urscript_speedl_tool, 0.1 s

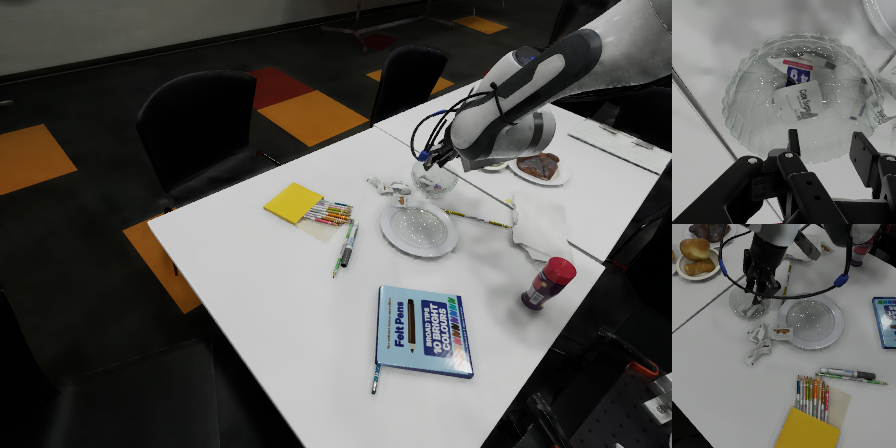R 300 516 747, -15 92 37, -92 1 -39, 43. Camera 603, 6 71 70, 100 -9 0

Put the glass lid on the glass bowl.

speedl(in_tool([0.109, 0.096, -0.038, 0.05, 0.38, 0.31]), a=5)
rq_move(153)
